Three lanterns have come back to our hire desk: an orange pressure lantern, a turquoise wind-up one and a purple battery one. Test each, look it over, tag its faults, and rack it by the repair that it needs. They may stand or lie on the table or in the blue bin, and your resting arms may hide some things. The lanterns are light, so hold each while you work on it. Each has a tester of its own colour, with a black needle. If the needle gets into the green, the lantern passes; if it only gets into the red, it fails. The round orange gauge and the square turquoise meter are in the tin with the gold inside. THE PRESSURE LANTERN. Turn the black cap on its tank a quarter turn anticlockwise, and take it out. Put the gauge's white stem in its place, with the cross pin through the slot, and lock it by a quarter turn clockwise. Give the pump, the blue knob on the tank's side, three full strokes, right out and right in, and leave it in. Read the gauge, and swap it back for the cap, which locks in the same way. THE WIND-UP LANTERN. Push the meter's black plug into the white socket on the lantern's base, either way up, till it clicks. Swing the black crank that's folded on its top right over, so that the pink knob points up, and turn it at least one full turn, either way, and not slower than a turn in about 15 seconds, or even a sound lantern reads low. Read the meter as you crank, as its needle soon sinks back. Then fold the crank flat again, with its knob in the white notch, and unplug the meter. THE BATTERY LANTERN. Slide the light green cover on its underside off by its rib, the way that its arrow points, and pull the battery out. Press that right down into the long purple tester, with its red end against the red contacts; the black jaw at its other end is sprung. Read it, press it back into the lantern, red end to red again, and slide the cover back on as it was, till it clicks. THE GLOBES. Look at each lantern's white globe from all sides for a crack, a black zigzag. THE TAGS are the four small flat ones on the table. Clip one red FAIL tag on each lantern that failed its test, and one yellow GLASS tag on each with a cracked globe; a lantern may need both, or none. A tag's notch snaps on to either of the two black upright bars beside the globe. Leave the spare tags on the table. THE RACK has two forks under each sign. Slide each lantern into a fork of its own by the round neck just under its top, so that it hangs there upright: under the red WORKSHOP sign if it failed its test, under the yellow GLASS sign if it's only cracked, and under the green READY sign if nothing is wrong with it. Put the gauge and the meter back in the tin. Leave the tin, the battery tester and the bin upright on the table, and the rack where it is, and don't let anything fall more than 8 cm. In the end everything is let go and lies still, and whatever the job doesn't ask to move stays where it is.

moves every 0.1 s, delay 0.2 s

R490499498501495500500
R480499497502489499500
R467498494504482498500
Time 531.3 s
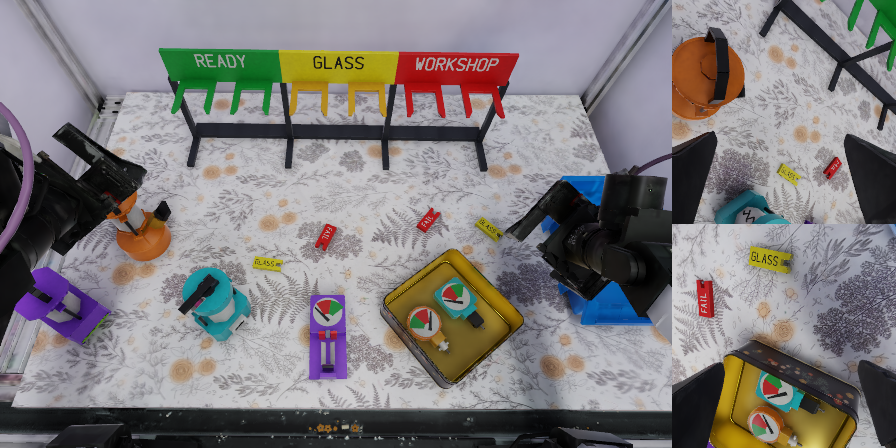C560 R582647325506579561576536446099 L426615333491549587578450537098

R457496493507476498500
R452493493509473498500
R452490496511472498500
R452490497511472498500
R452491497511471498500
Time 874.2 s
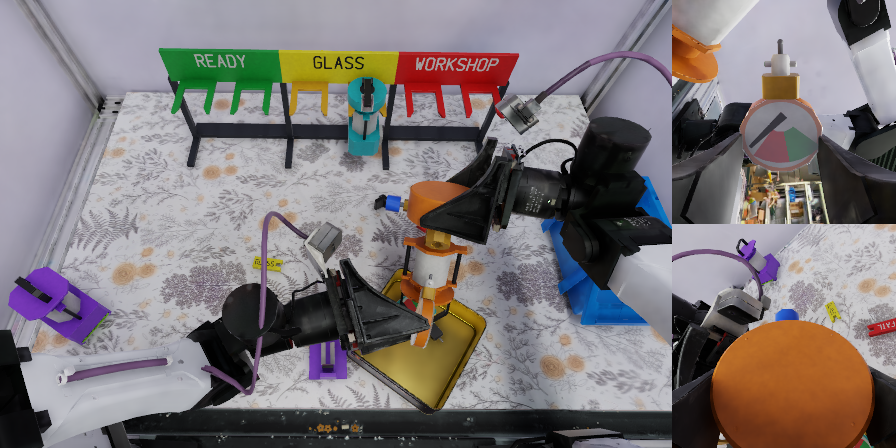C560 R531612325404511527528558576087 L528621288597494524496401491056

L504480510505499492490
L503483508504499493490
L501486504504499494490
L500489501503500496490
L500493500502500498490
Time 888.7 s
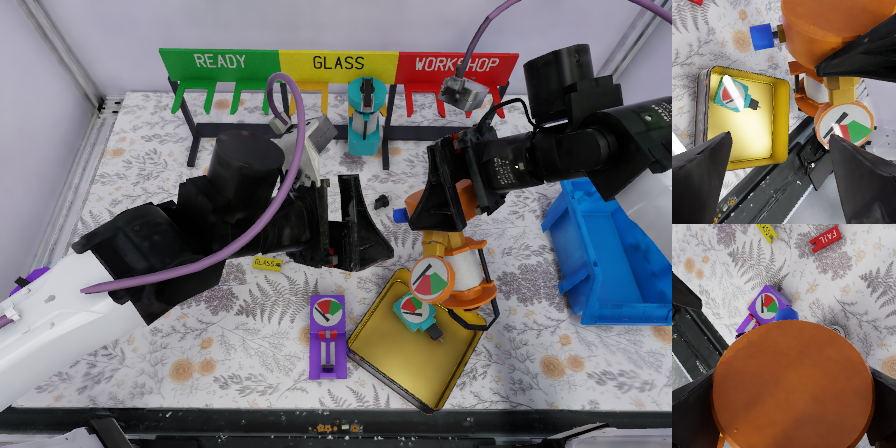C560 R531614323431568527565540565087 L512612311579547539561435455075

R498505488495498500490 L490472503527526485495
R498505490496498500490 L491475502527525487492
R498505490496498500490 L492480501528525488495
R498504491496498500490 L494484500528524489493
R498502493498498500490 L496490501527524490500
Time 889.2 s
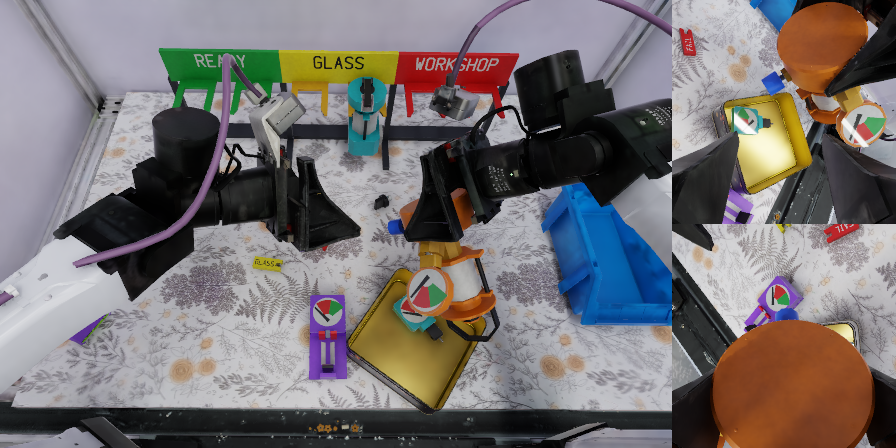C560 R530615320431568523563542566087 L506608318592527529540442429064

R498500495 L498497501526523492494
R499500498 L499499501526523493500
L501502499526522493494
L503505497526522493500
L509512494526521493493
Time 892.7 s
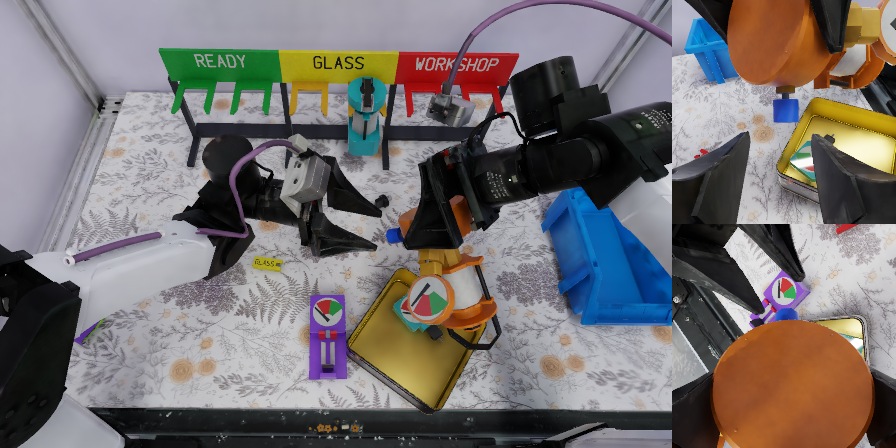C560 R529616318430569520561544566087 L518621319598499481482510402049

L499498495503493497500
L499498495502493496500
L498499495501494497500
L497495498502495498500
L497494499502495498500
L497496498501496499500
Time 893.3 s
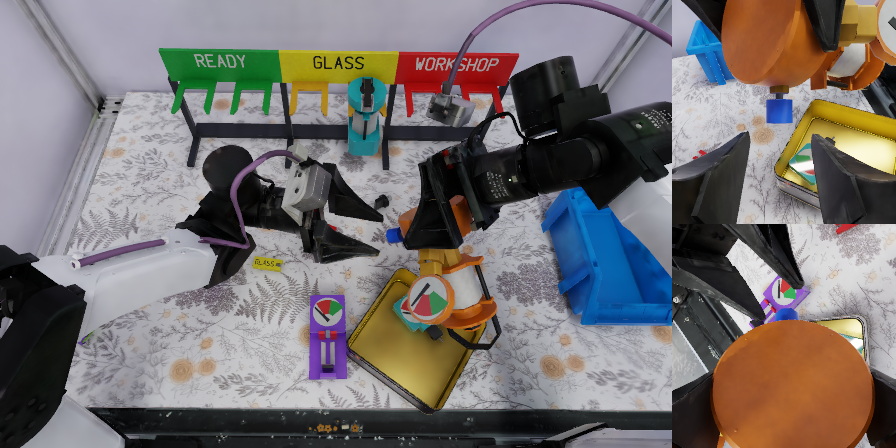C560 R529616318430569520561544566087 L518622318599498484484511402049

L497497497501496499500
L497497497
L498498499
hold
hold
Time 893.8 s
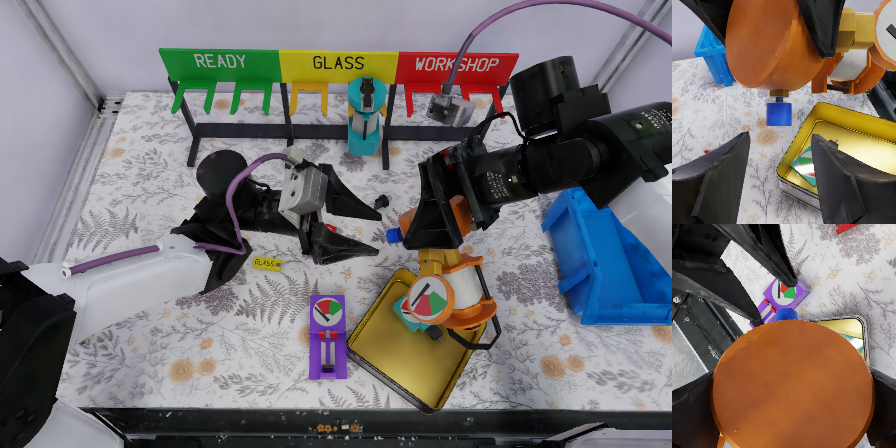C560 R529616318430569520561544566087 L518620317599497487488513402049

L500502500
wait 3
L505502500499501501500
L510503499498502501500
L513503499497502501500
L511503501497502501500
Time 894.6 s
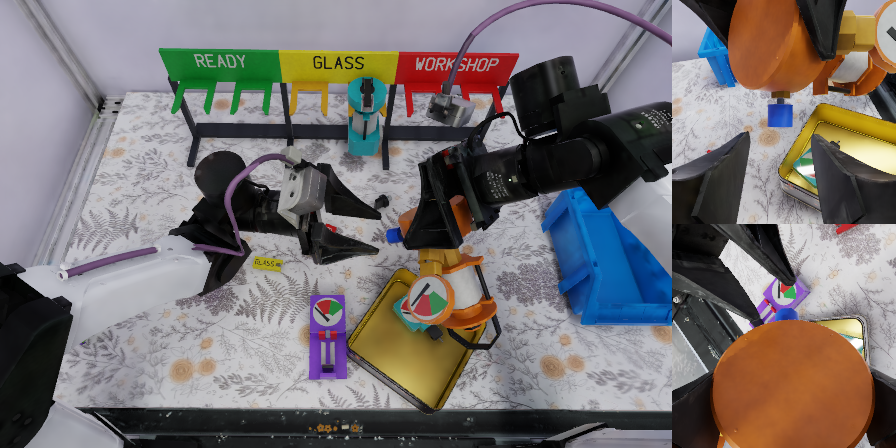C560 R529616318430569520561544566087 L518620317599496488488513402049

L511503505
L512502507
L514501507
L515501506
L513501506
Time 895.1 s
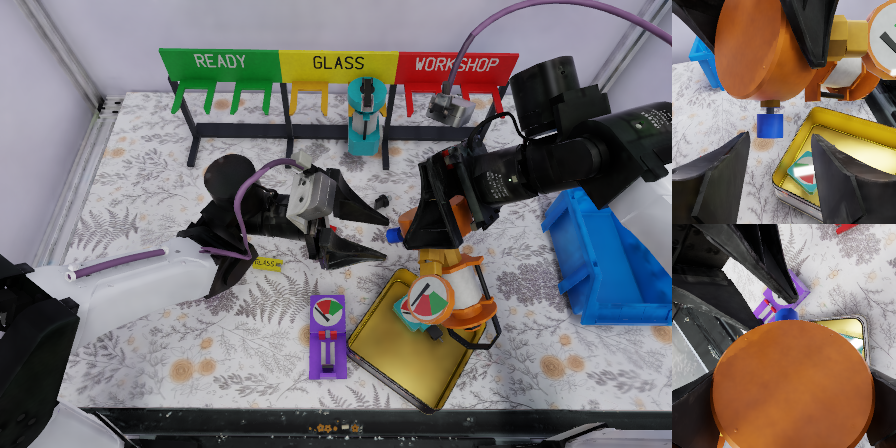C560 R529616318430569520561544566087 L521620315599496486486513402049

L510502507
L507503508
L506502508
L506502508
L505502506
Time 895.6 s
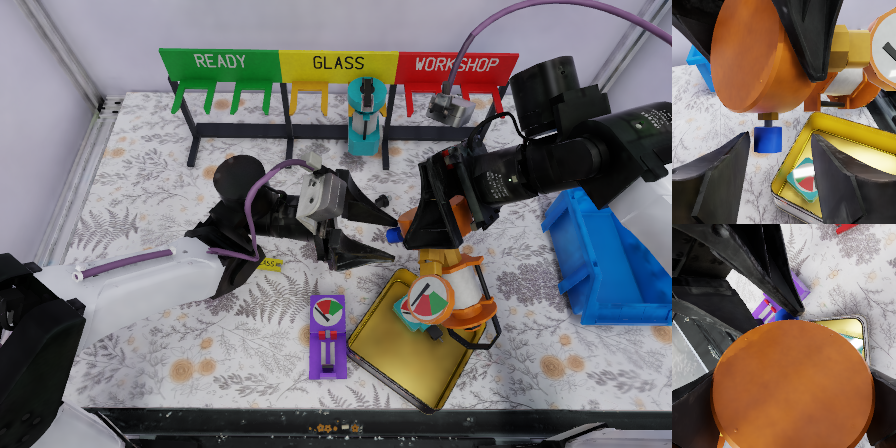C560 R529616318430569520561544566087 L523620315599496486486512402049

L502502503
hold
hold
hold
hold
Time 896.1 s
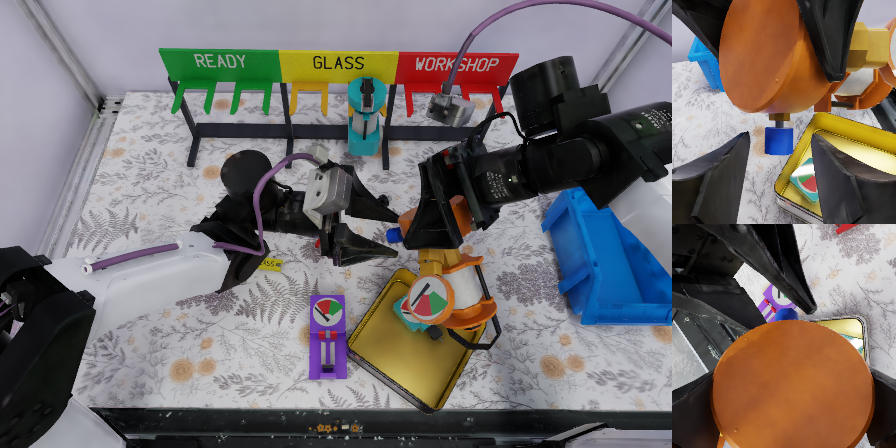C560 R529616318430569520561544566087 L524621317599497486486511401049

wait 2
L500500500501500500461
L500500500501500500461
L500500500501500500472
L500500499501500500490
L500500499501500500490
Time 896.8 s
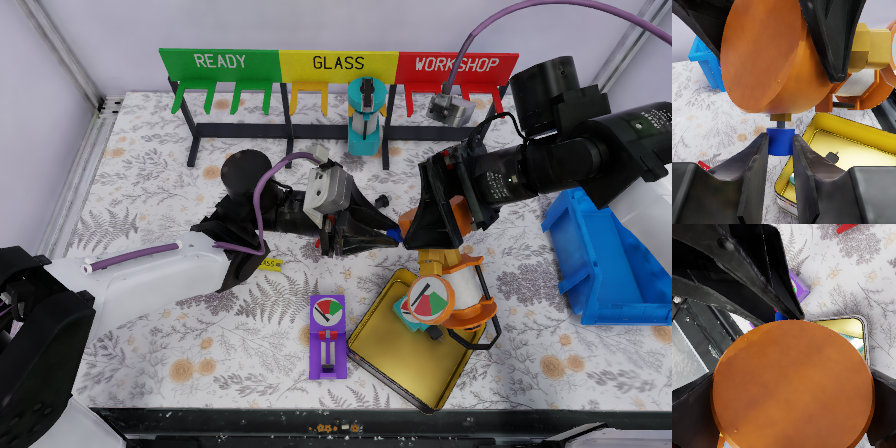C560 R529616318430569520561544566087 L524621317599497486487510401020

L500500499500500500490
L496504500
R500499500 L492508501
L492508501
L490511502
R501499500 L489514501499500501490
R501498500 L487516501
R501498500 L486518501
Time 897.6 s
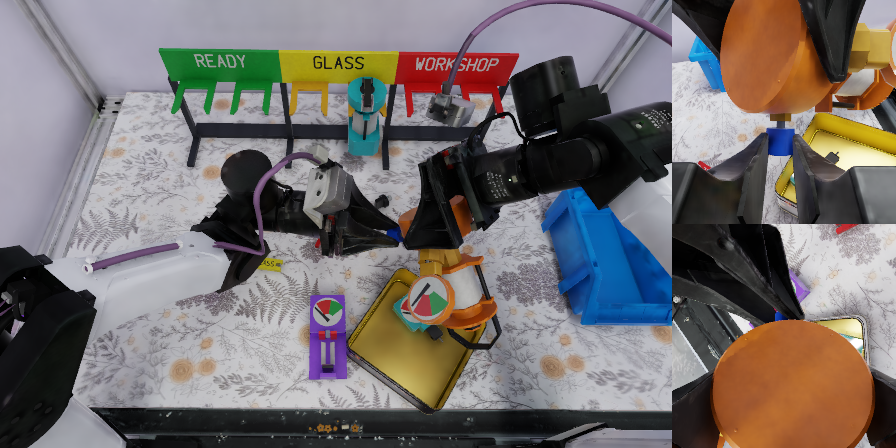C560 R529616318430569520561543566087 L524621317599497486487511401020

R501498499 L484520502497500502490
R501497499 L485520502497500502490
R501497499 L486520502496500503490
R501497498500501500490 L487520501495500503490
R501497498 L488520501495500503490
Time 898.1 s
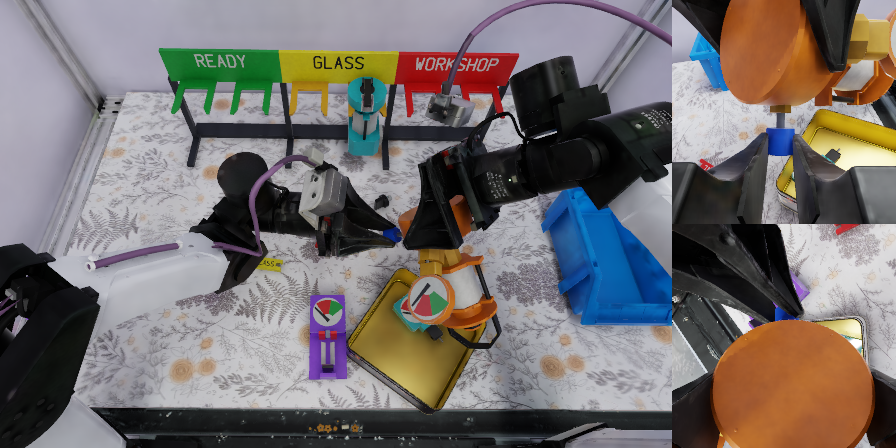C560 R529616318430569520561543566087 L523622317599496486487512402020

R501497498 L488519501495500503490
R501497498 L488519501495499503490
R501497498 L488519501495499503490
R501497498 L488519501495499503490
R501497499 L490517501496499503490
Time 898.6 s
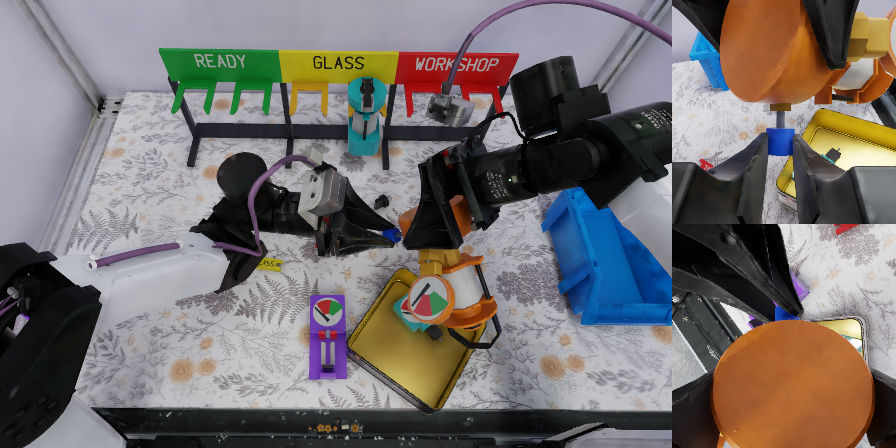C560 R529616318430569520561543566087 L523622317599496486486511402020

R501497500 L495512501496500503490
R500497500 L498508501497499502490
R500497501 L499508501497499502490
R499498501 L504499499499500501490
R498500501500500500490 L508492497501500499490
R498500501 L510488497502501499490
R498501501 L513484496503501498490
R498502502 L513480496504501498490
R497502502 L515477496504501497490
R497502503 L516474495505501496490
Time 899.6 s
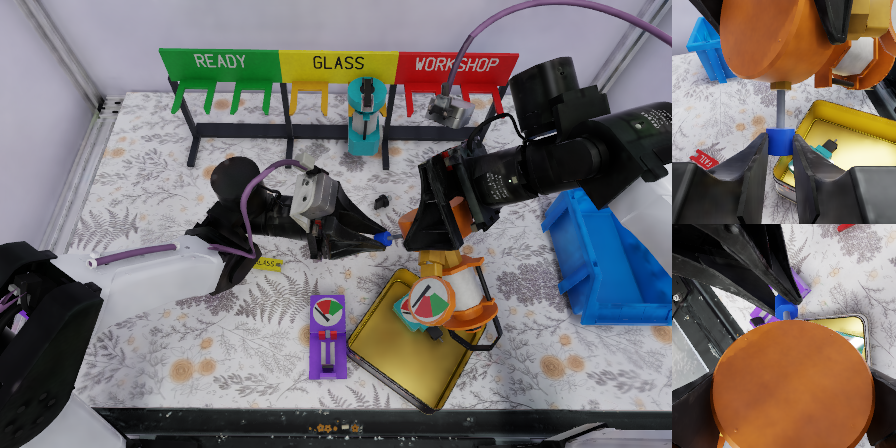C560 R530616317430569519561544566087 L520625317599497486486510401020

R496502503500500501490 L516471495507501495490
R496502504 L517469496508501495490
R495503504 L517466495509501494490
R494504505500499501490 L517463495510501493490
R493504505 L516463495510501492490
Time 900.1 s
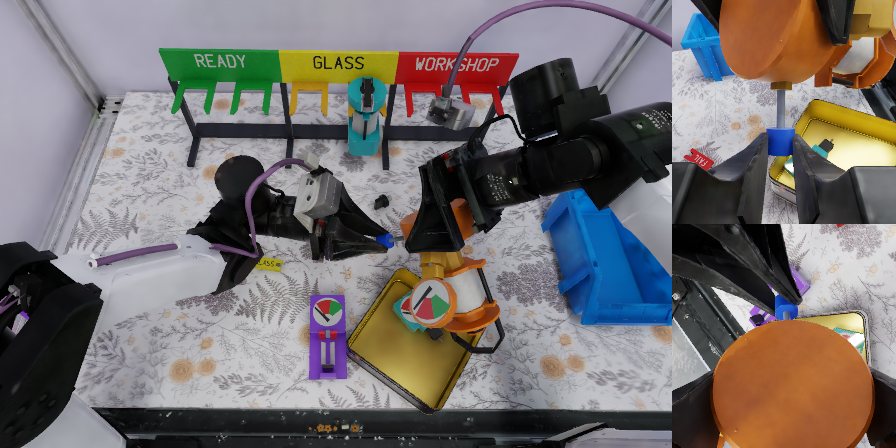C560 R530616317431570519562544565087 L521625317599498485485508401020

R493504505 L516463495510500492490
R493504505 L515464495510500492490
R493504505 L515464495511500492490
R493503505 L515464496511500492490
R494503505 L515464496511500492490
R494503505 L513465496510500493490
R494503505 L508471497509500494490
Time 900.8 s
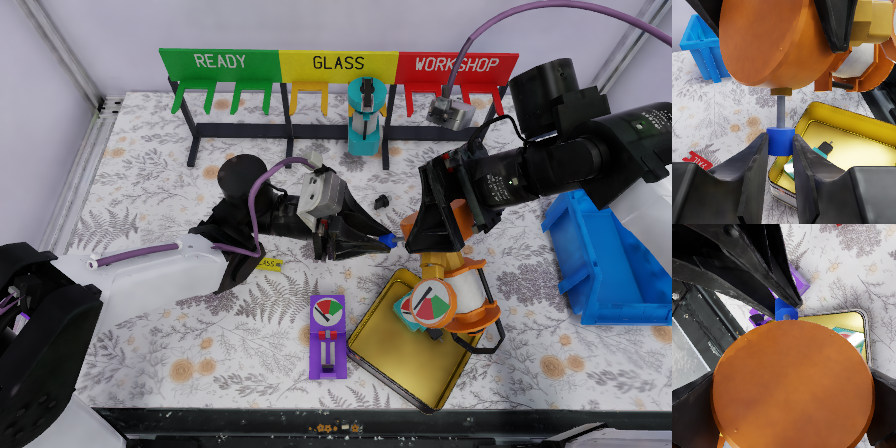C560 R530616317431570519563543565087 L523624316599498485485508401020

R494503504 L504476498509500495490
R495503504 L501479498508500495490
R495503504 L501479499508500495490
R496501503 L497488501506500497490
R497499503500499502490 L494496502503499498490
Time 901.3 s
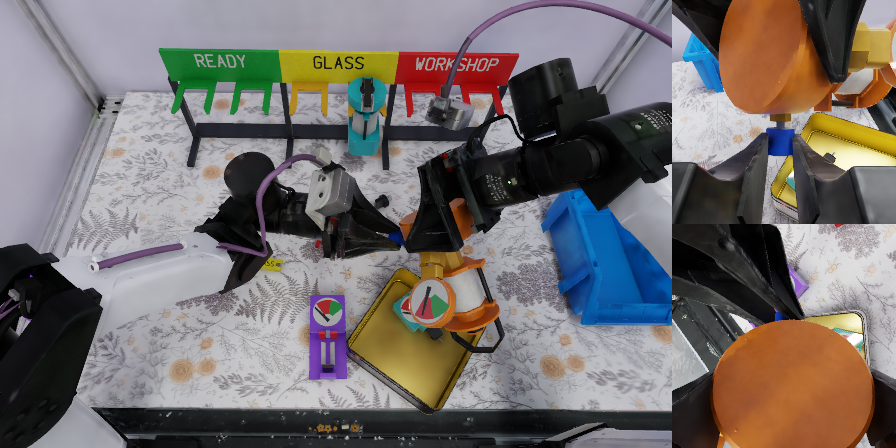C560 R530616317432570519563543565087 L525621316599497485485510402020

R498498503501500502490 L491501504502499499490
R499497503 L489506504501499500490
R499497503 L489506504
R499497503 L487509505500499501490
R500496503 L485512505
R500496503 L484514505499499501490
R500496502 L483517504
R501497502 L482520504497499502490
R501498501 L483521503496499503490
R503498500 L484524503495499504490
R504497499 L484525502494499505490
R503497499 L484525502494500505490
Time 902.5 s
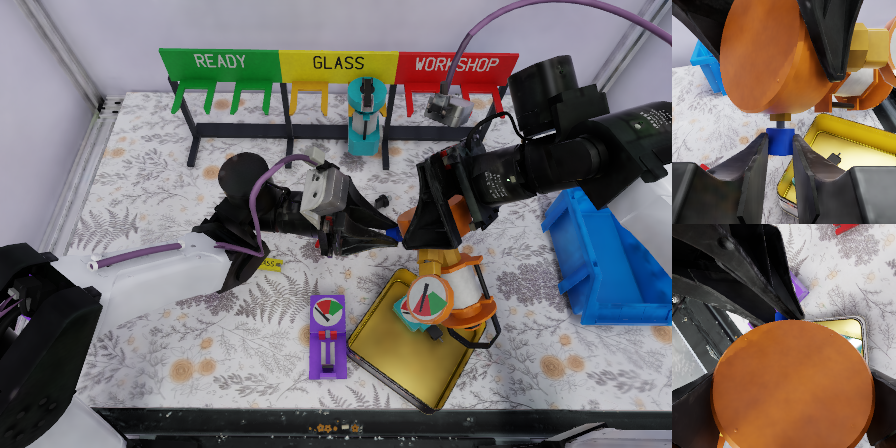C560 R529615318430569520561543566087 L524621317599495486487512402020

R503498498 L484525502494500505490
R503498497 L485525501494500505490
R503498497 L485525501494500505490
R503498497 L485525501494500505490
R503498497 L487524501494500505490
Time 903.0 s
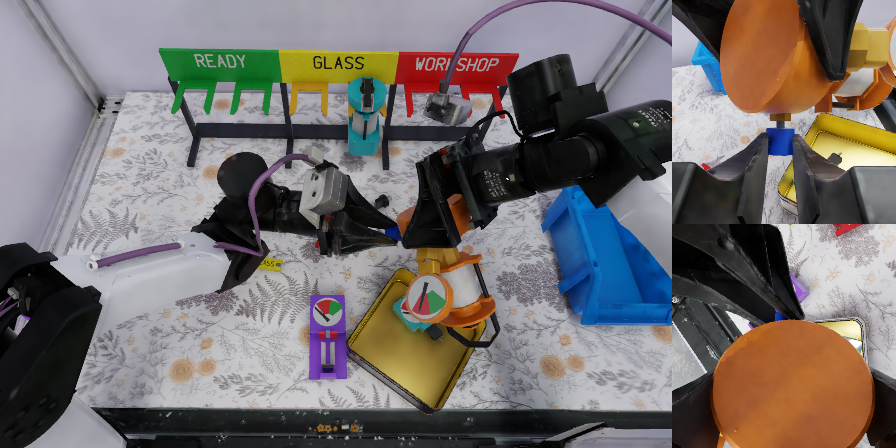C560 R529615318430569520561543566087 L524621317599495486487512402020

R503498497 L491520500495500504490
R503498497 L496515499495500504490
R502499498 L499512499496500503490
R502499498 L500510499496500503490
R502499498 L500510499496500503490
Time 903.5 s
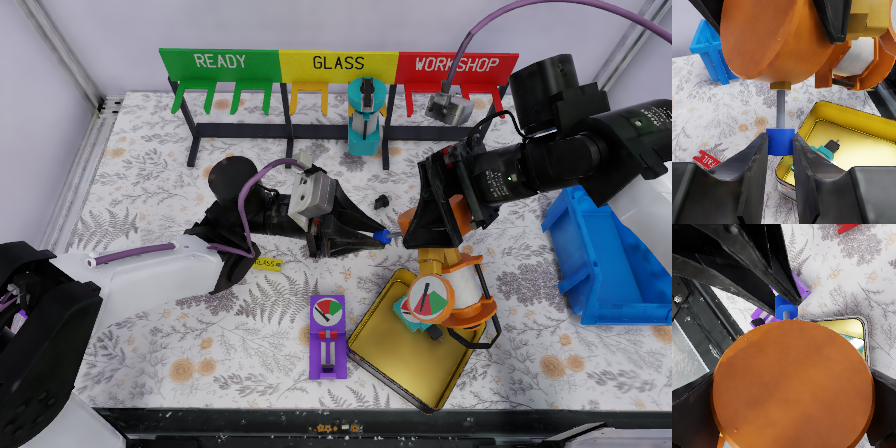C560 R529615318430569519561544566087 L520624318599496486487511401020

R500500499 L505501497498500501490
R499502499 L509494496500501500490
R499502499 L511491495
R498503499 L513486496502501499490
R498504499 L515483495503501498490
R497504500 L516479495504501497490
R496504500500499500490 L516477495504501497490
R496504501 L517474495505501496490
R495504502 L518472495506501496490
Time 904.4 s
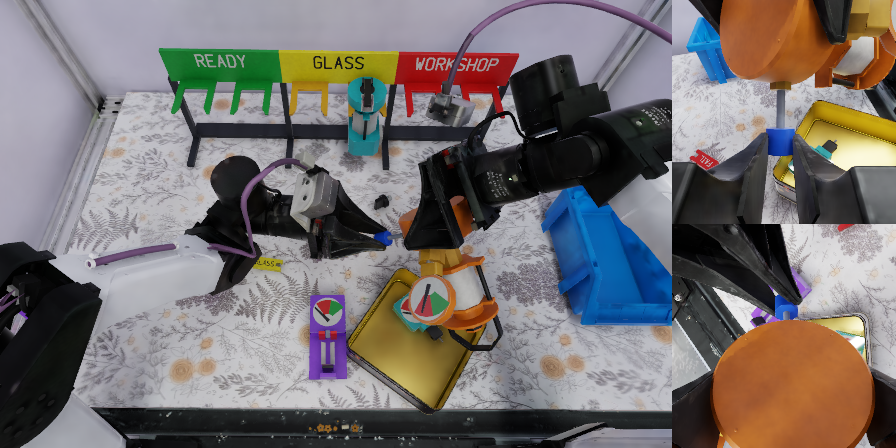C560 R530615317430569519561544565087 L521624317599497486486510401020

R494505502 L517468495508501494490
R493505503 L517465494509501493490
R493505503 L516465495509501493490
R493505503 L516465495509501493490
R493505503 L516466495509501493490
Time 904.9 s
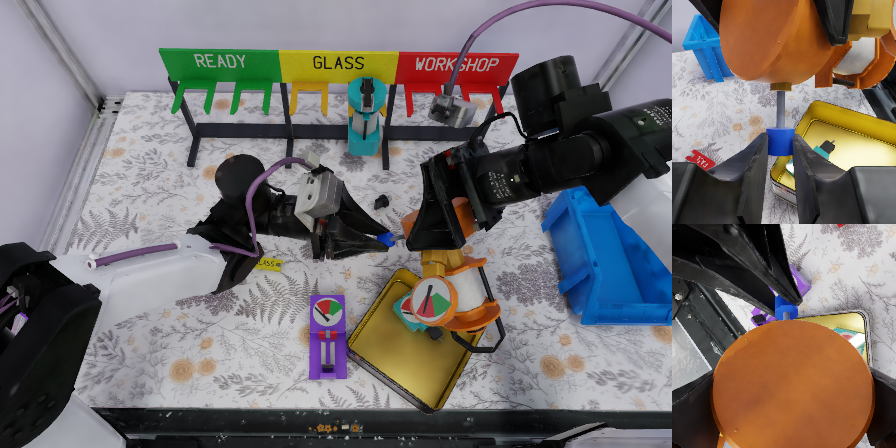C560 R530616317431570519562545564087 L522624317599498486486508401020

R493505503 L515466495509501493490
R493505503 L515466495509501493490
R493505503 L513469495509501493490
R494505502 L508474496508501494490
R496504501 L503479496507501495490
R496504501 L502480496507501495490
R496504501 L503480496506501495490
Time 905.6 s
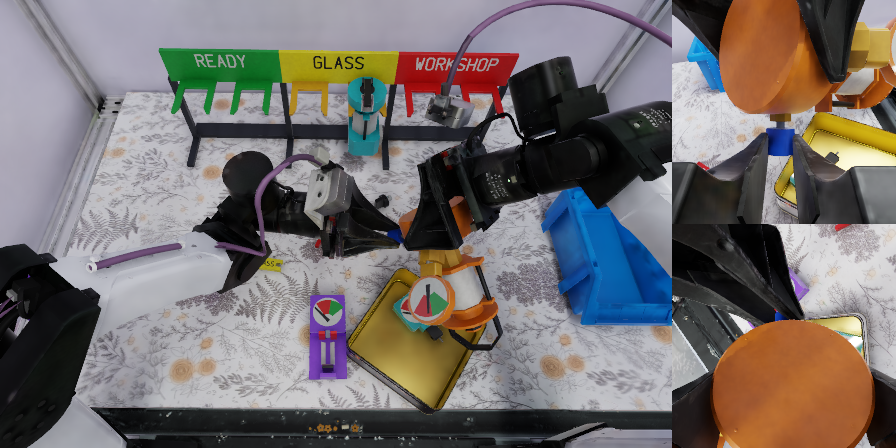C560 R530616318431569520562543566087 L525621317599497486486511402020

R496504501 L503480496506501495490
R498502501 L498489498504501497490
R499500501 L495497500502500499490
R499499501 L492502501500500500490
R500498500500500500490 L490507502499500501490
R500498500 L490508502
R501497500 L488510503498499501490
R501497500 L486513504
R501497500 L485515504497499502490
R501496500 L483517504497499502490
R502497500 L482520504496499502490
R502496500 L483520503496499502490
R503496500500501500490 L483522503495500503490
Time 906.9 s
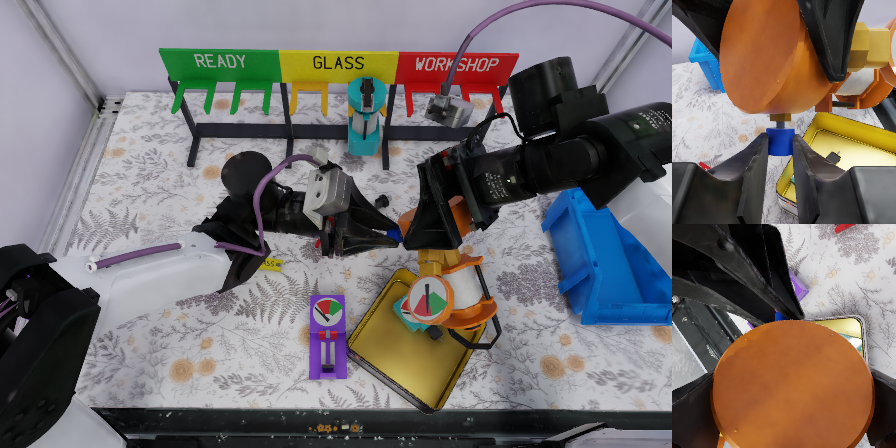C560 R529616318431569520562543566087 L524621317599496486486512402020

R504496500 L484524503494499504490
R503497499 L484525503494500505490
R502498498 L484525503494500505490
R502498498 L484525503494500505490
R502498498 L484526503494500505490
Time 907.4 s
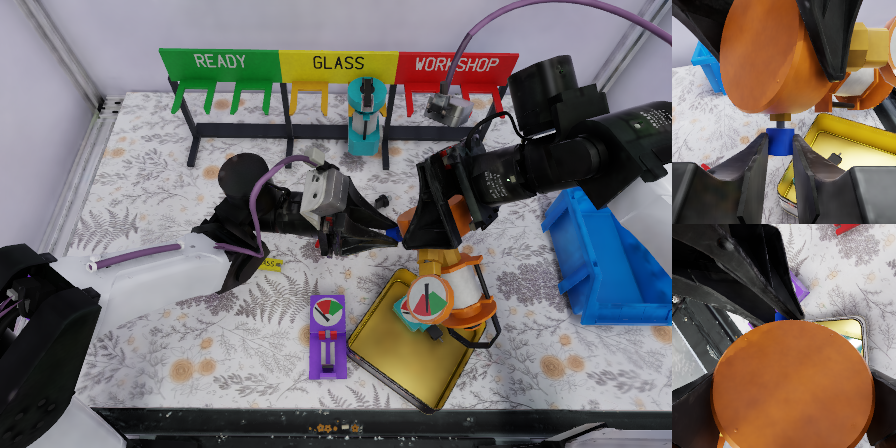C560 R529615318430569520561543566087 L524621317599495486487513402020

R502498498 L484525503494500505490
R502498498 L486524502494500505490
R502499498 L491521501494500504490
R503500498 L496516499494500503490
R502500499 L500512499495500503490
R502500499 L500511499495499503490
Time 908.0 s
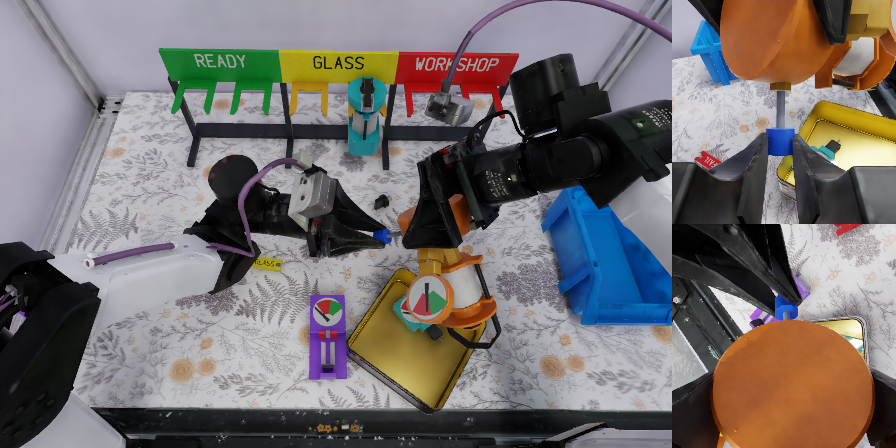C560 R529615318430569520561543566087 L520624318599497486487512402020

R502500499 L500511499495499503490
R501502499 L506502497497500501490
R499504499 L512492495500501500490
R498505499499499500490 L517483493502501498490
R497507500 L520475494504501497490
R497506500 L520473494504501496490
R495507502 L519470495506501495490
R493507503500498500490 L517467494508501494490
R493507504 L517465495509501493490
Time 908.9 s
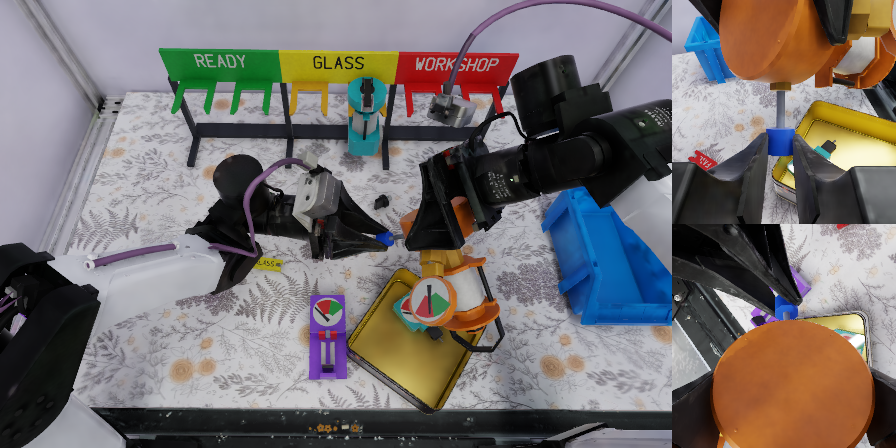C560 R530615317431570519562544565087 L521624317599498485486510401020

R493507504 L517463494510501492490
R493507504 L516464495510501492490
R493507504 L515464495510501492490
R493507504 L515464495510501492490
R493507504 L515464495510501492490
R494506504 L514469496508501494490
R495504504 L513474497506500495490
R496503503501499501490 L511479498505500496490
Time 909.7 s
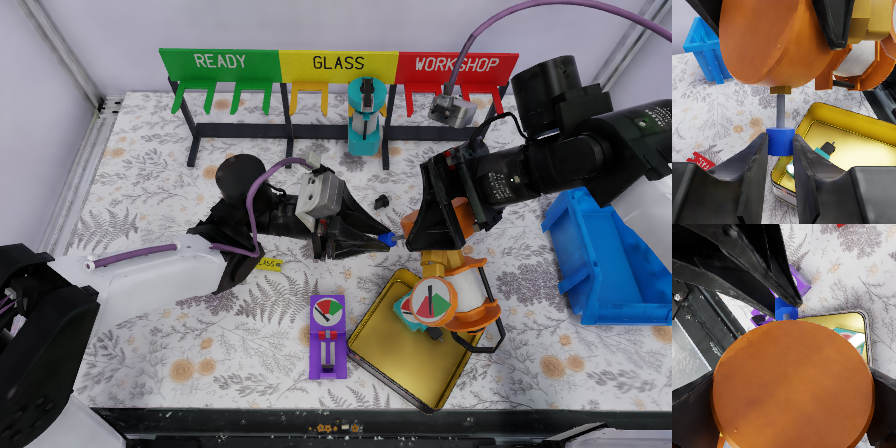C560 R530615317431570519562544565087 L522624317599498485486509401020

R497502502 L508483499504500496490
R499500502 L507485499503500497490
R499499502 L506488499502500498490
R500498501502500501490 L505491500501500499490
R501498501 L505494500500500499490
R500498501 L505494500
R500498501 L505494500
R501498501 L505494500
R500498501 L505494501
R500498501 L504494500
R500498501 L504494500
R500498501 L504494500
R500498501 L504494501
R500498501 L503495501
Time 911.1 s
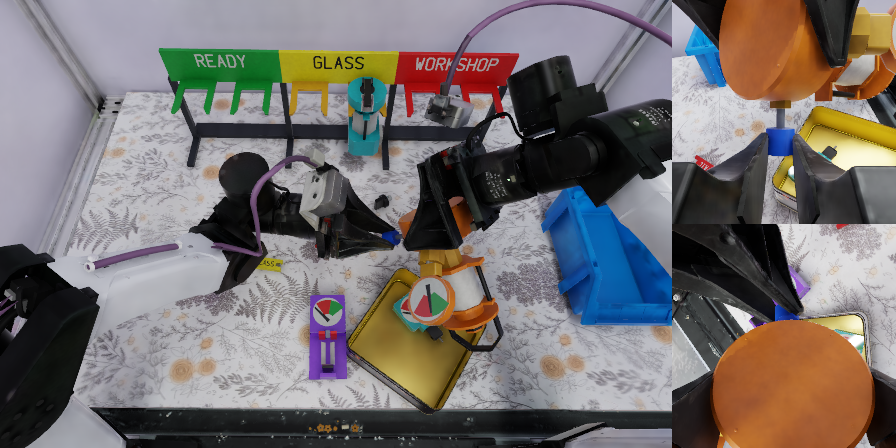C560 R530616317431570519562544565087 L523623317599498486486510401020

L502497501
L501498501
hold
hold
hold
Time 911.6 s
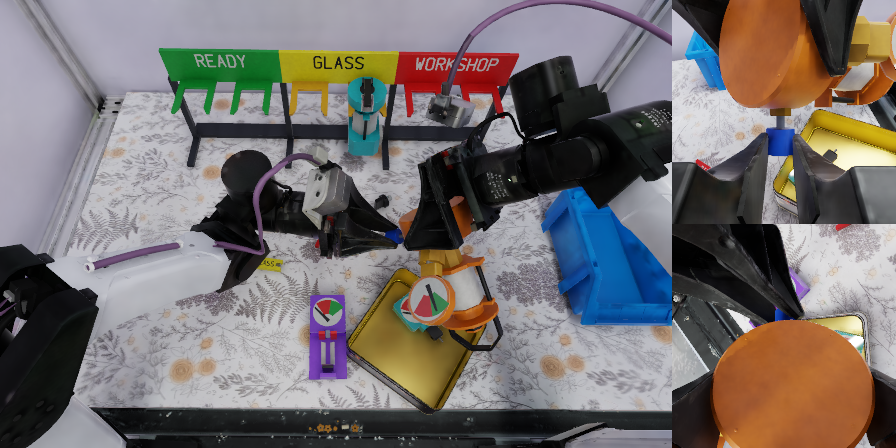C560 R530616317431569520562544565087 L524621317599497485486510402020

R498502501 L503489498504500497490
R496505501499499500490 L505479496508501495490
R495506501 L506476495509501494490
R495506502 L505473495510502493490
R494507502498498500490 L505471494511502492490
R494508502 L505468493512502492490
R494508502 L505469493512502492490
R494508502 L505469493512502492490
R494508502 L505469493512502492490
R494508502 L505469494512502492490
R495506501 L504476495510502494490
R497504501499499500490 L503481497508501495490
R497503501 L502486498506501496490
R498503501 L501487498505501497490
R498502501 L501490499504500497490
R499501501 L500493499503500498490
R499501501500500500490 L499496500502500499490
R500500501 L499499501501500500490
R501499501 L498501501500499500490
L498503502
L498502501
L498502501
L498502501
L498502501
L498502501
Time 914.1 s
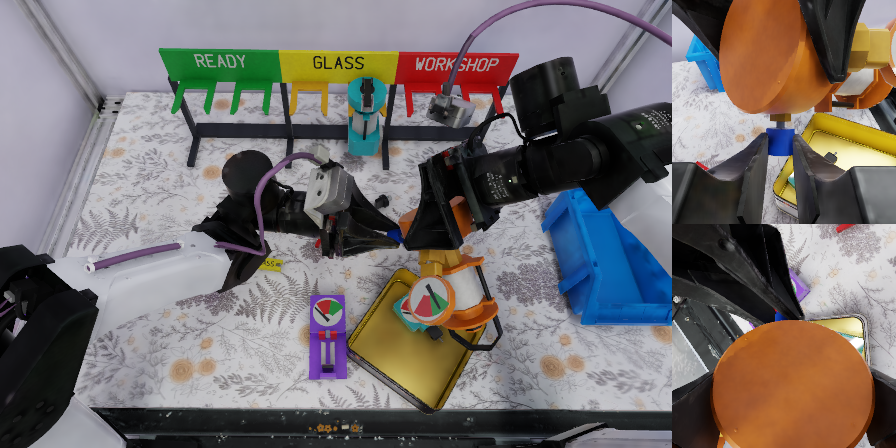C560 R530616318430569520562544566087 L525621317599497486486510401020

L498502501
L498502501
L498503501
L498503501
L498503501
L498503501
L498503500
L498503500
L498504500
L498504500
L499504500
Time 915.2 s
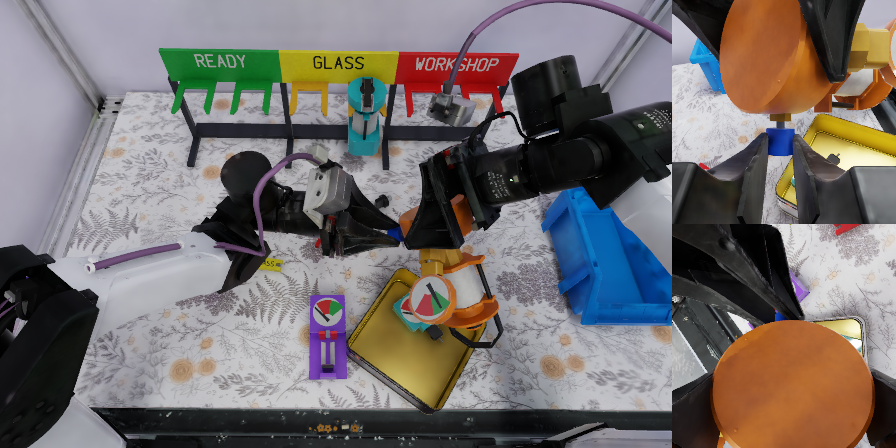C560 R530615318430568520561543567087 L525620317599496486487511401020

L499504500
L499504500
L499504500
L499504500
L499504499
L499503499
L499503499
L499503499
L499503499
L499503499499501502529
L499503499499501502529
L500502499499501501525
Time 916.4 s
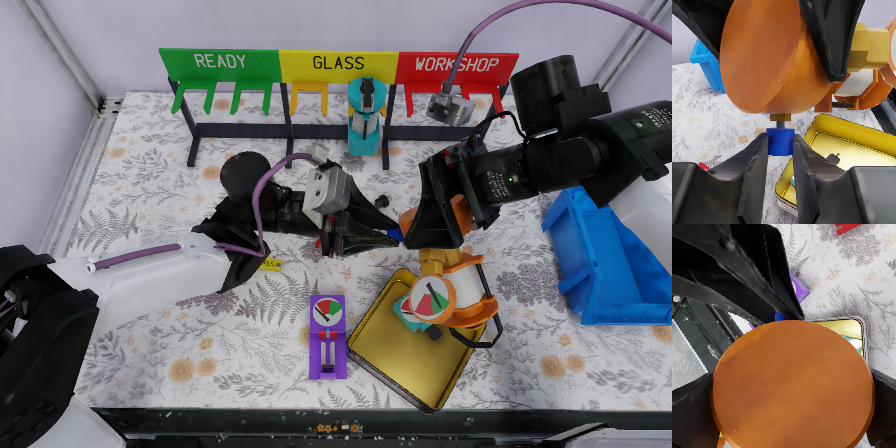C560 R529615318430568520561543566087 L524621317599496487487511401021

R501502499
R501502499 L500497500
R501502499 L500497500
R501502499 L500497500
R501502499 L486496500500500500500
R501502499 L472495502
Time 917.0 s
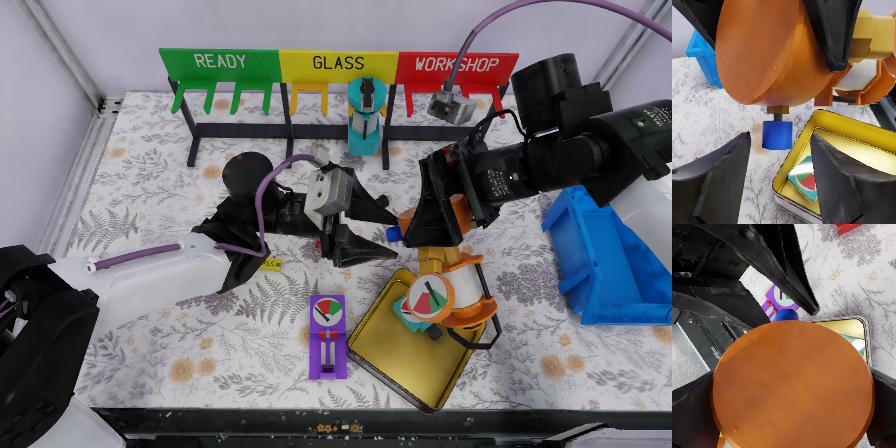C560 R529615318430568520562545565087 L524622317599498486487509401047

R501502499 L466489497494495502500
R501502499 L466479492489491504500
R501502499 L474471484485488506500
R501502499 L480472482481486508500
R514500501499505498490 L483483485476484511500
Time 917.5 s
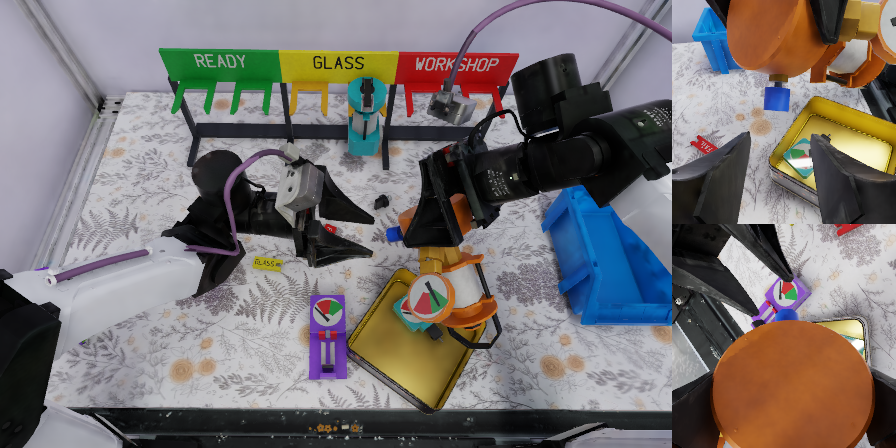C560 R529615318430568520561544565087 L515620316600499491491504401047

R527498503497510497490 L486494487472483513500
R541496505496516497490 L491500489472484513507
R550493506495519496490 L495497489474486512507
R545490503497518497490 L498491492479488510505
R528489498498511498490 L501485492480488509505
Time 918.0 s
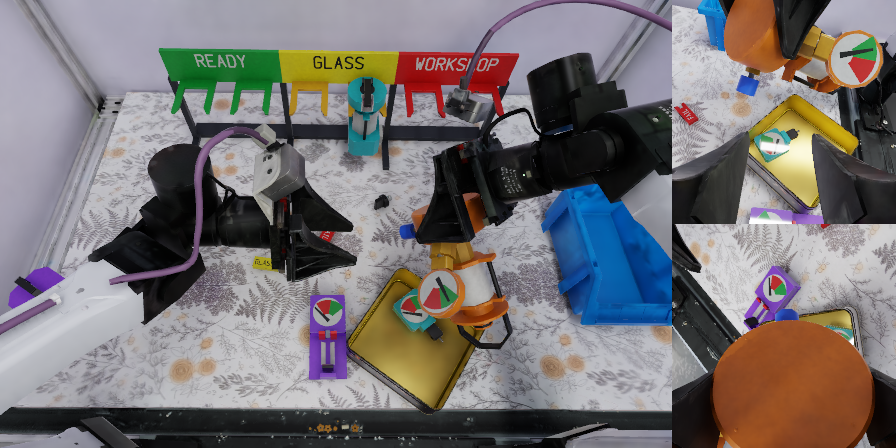C560 R536616320433570524568544559087 L508612310599510506508482402051

R513489495500506499490 L504483490479487509505
R503490494 L507482488477487509508
R501491495 L509481487476486509505
R501491495 L512482488476485509508
R501491495 L514484489475484509505
